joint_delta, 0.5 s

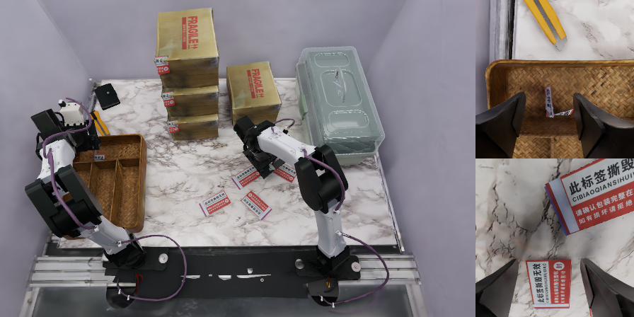R joints 36 119 89 -59 20 89, 331 -89 23, 20 -27 -94, -80 -60 1, 69. L joints 35 94 64 -17 21 20, 364 510 106, 71 9 -70, 13 -99 1, 53. Camera -133 -19 982, 46 1 -89, 4 -100 1

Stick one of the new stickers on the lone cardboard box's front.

R499505490520488493501 L499514493511498500501
